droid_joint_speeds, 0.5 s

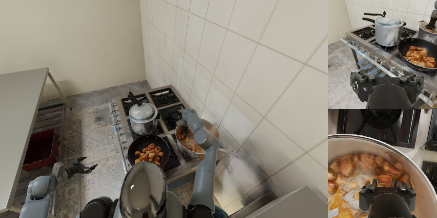R joints -140 -79 67 40 41 19 -66, 662 -196 68, 0 0 -100, 83 56 0, 42. L joints 130 -52 -110 -123 -51 34 52, 297 440 235, 74 -33 -59, -40 -92 0, 103. Camera -97 -58 1174, 70 4 -71, 8 -100 2

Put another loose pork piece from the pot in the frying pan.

[0.33, 0.09, 0.07, 0.24, 0.11, -0.09, -0.16, 0.65, 0.00, 0.00, 0.00, 0.00, 0.00, 0.00, 0.00, 0.00]
